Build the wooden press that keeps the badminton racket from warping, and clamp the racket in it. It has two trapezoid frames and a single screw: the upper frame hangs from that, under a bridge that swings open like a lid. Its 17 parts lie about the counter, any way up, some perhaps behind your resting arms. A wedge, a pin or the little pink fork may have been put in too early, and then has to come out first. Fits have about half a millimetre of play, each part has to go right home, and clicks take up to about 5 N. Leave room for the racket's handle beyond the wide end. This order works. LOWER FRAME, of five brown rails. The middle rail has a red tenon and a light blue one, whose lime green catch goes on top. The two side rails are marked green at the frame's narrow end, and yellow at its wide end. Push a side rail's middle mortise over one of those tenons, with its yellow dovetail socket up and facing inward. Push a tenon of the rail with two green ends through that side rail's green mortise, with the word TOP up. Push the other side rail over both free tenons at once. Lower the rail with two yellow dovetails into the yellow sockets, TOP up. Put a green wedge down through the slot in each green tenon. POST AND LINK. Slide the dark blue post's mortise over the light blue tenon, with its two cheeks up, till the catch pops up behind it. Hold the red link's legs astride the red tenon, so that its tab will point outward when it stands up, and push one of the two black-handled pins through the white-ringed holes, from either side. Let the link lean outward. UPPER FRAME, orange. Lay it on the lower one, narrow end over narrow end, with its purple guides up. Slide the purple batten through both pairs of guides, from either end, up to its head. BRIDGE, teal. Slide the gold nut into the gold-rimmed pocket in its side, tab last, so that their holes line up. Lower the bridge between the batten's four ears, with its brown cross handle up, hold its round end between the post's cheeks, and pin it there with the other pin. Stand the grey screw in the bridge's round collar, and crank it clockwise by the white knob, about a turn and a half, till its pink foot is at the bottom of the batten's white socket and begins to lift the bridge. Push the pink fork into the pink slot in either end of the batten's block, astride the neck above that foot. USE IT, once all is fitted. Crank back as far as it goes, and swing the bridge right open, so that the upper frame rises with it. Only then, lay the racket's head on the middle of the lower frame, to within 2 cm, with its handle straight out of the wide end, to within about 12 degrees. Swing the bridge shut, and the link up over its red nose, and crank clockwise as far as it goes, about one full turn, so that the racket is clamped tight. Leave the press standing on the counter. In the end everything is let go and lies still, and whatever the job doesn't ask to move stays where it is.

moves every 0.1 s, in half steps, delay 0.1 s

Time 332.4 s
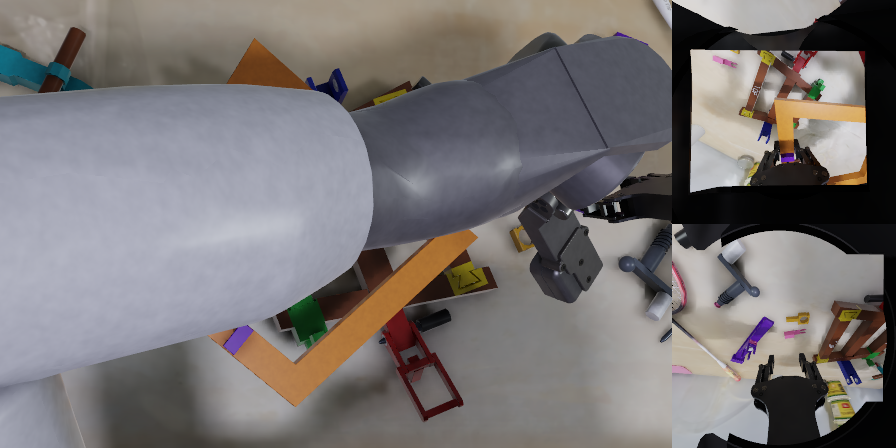C574 R605683306487594531407500462047e669598235 L542656296492599514438506421026e480559258

L563504483500514498490e547496505
L570506480500518498490e553498504
L565518489500520500490
L564532493498522498490
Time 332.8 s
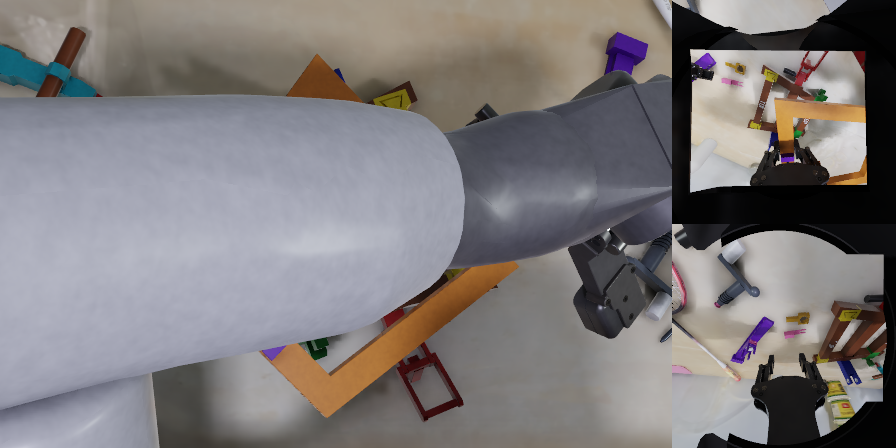C574 R605683306487594531407500462047e669598235 L553658292493599514431505428026e488560259

L546528497498516498490
L535536504496516498490
L536550512494520499490
L527550511494516499490e517548530
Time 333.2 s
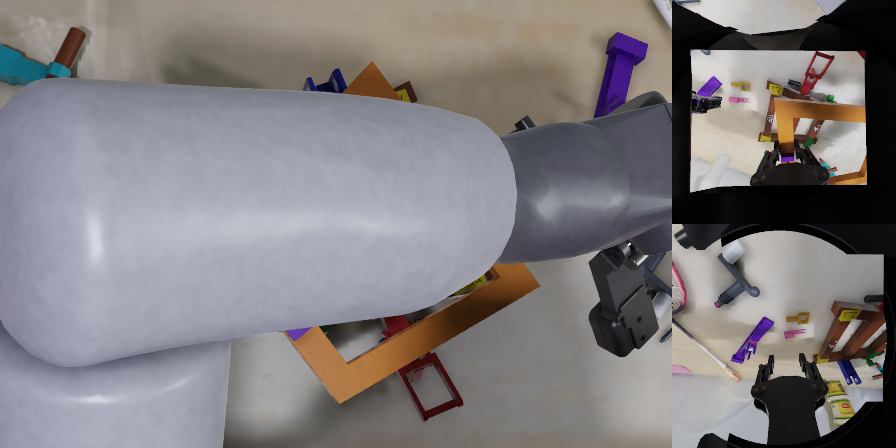C574 R605683306487594531407500462047e669598235 L562666292496599511422504438026e495565263

L520552518494514499490e507552531
L516560518492516497490
L513568523492518497490
L508544515496512498490
